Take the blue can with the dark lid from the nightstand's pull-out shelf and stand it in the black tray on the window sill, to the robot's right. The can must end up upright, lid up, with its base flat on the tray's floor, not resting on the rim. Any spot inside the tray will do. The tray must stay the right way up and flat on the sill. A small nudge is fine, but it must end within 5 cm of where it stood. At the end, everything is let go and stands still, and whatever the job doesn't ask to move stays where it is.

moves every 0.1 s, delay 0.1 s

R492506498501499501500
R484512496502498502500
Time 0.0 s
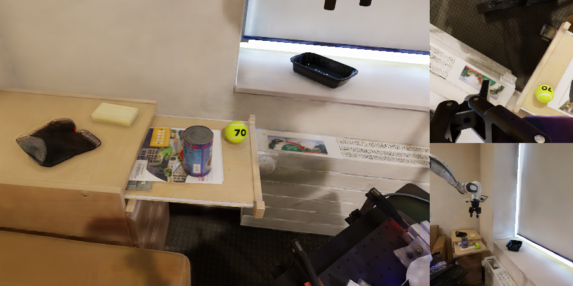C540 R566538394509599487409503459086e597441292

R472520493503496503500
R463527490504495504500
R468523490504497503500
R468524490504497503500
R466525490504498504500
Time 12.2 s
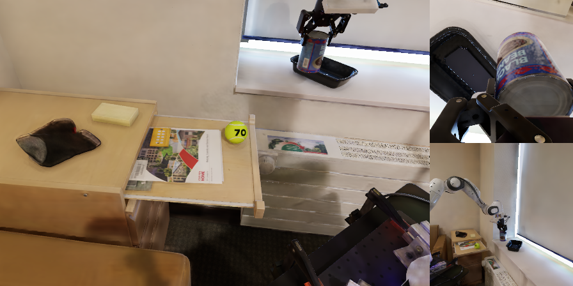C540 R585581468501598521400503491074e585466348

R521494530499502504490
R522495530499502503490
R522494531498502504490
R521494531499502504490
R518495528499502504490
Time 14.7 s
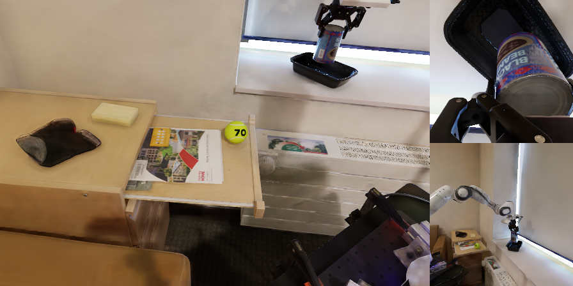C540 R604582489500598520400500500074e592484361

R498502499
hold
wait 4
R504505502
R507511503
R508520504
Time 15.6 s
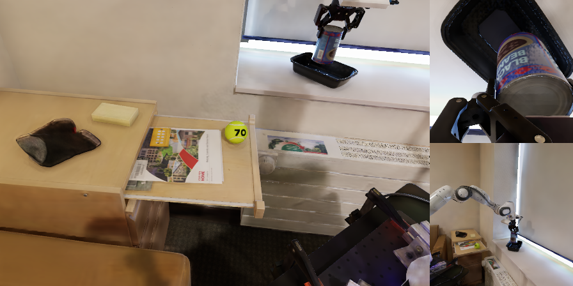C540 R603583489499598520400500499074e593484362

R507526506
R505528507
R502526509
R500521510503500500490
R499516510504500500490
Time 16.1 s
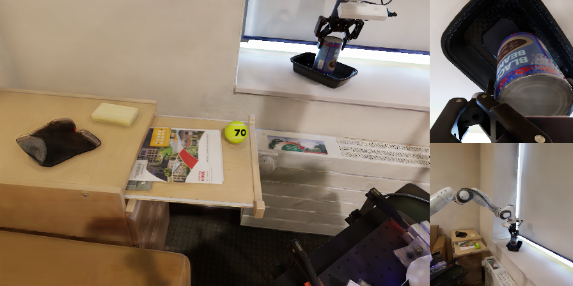C540 R606592488500598517400500500074e593488364

R499512509504500500490
R500510508503500500490
R500508507
R500507508503499500490
R500508508503499500490
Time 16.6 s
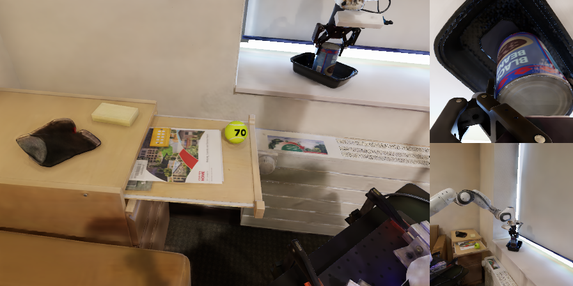C540 R605597488500598518400500500074e593491365

R500507508503500500490
R500506508503500500490
R500506507503500500490
R500506506
R500506506
R500506506
R500506505
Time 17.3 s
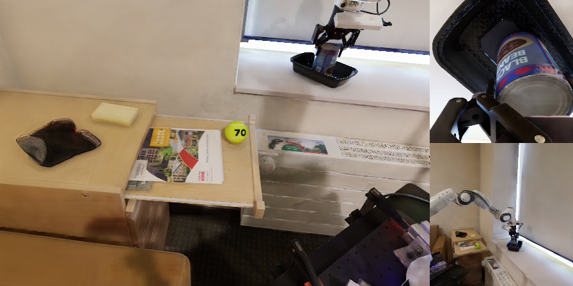C540 R606597489500598518400500500074e593492365

R500506504
R500506502
R500506501
R500505500
R499505500
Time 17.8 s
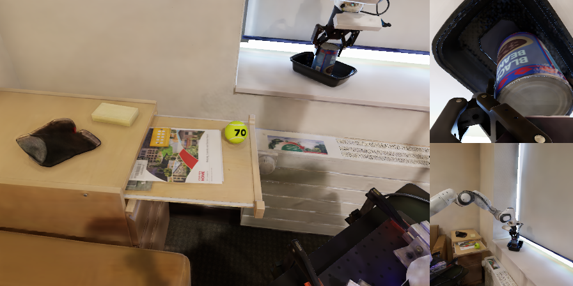C540 R606598491500598521400500500074e594493365

R499505499
R499505499500500500514
R499505499500500500512
R499505498499500500512
R500503498499500500506
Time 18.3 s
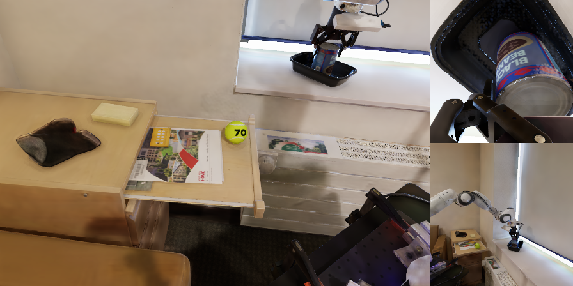C540 R605599491500598521400500500083e594493366

R500494498
R501486498
R501475496
R501466492
R500453487
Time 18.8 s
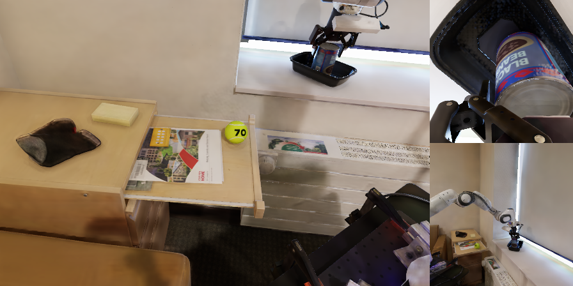C540 R605598491500598522400500500086e594493366

R500445481
R500443474496500500500
R501445469495500499500
R501455469495500499500
R502466470495500498500
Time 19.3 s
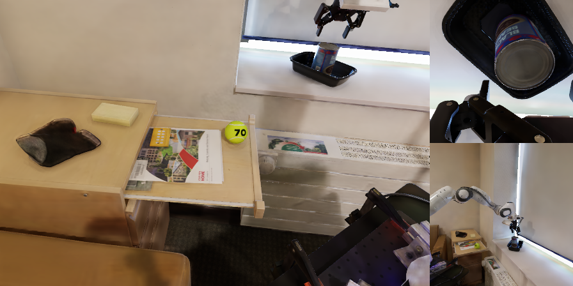C540 R605581493498597525400498500086e594485362

R503480472495500498500
R503490474495500498500
R503495476495500497500
R503496478495500497500
R502495480495500497500
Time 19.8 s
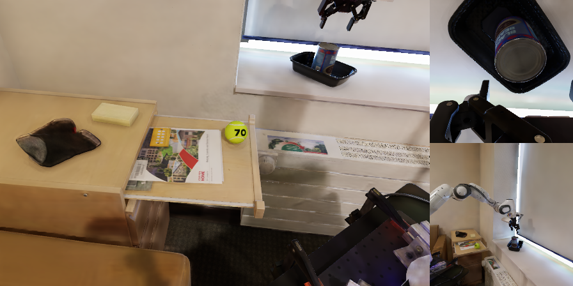C540 R605576490498597524400498500086e594480359

R502493481496500497500
R502493482496500498500
R502495485497500499500
R501499490
R501502495
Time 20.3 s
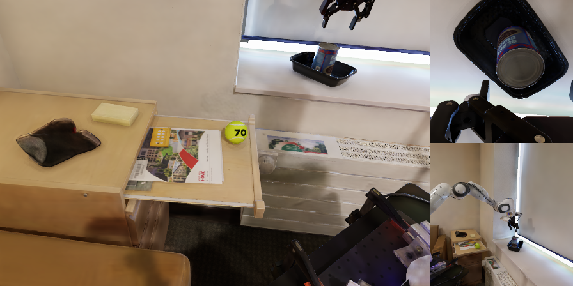C540 R605574486499598521400499499086e593477357

R501503500
R500503502
R500502504
R500501505
R500501505
R500501505
R500501505
R500501505
R500501505
R500501505
R500501505
R500501504
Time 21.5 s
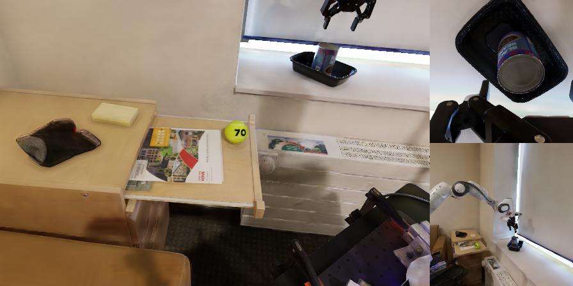C540 R606574484499598520400500499086e593476357

R500500503
hold
hold
hold
hold
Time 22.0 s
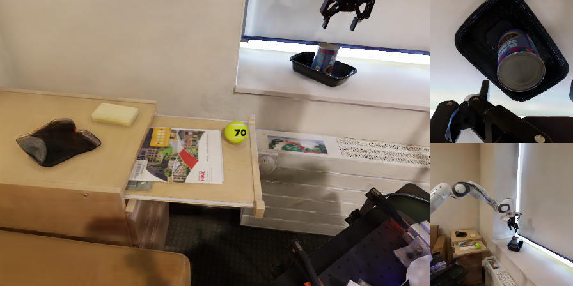C540 R605574485500598520400500499086e593477357

hold
hold
hold
hold
hold
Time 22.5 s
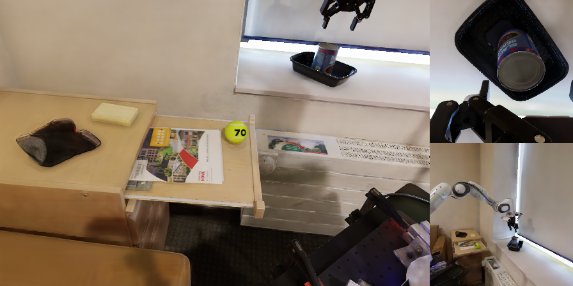C540 R605574485500598520400500499086e593477357

hold
hold
hold
hold
hold
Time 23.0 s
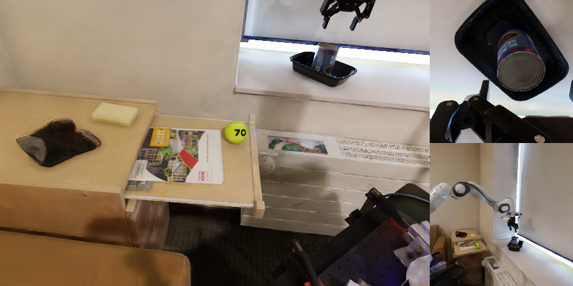C540 R605574485500598520400500499086e593477357

done
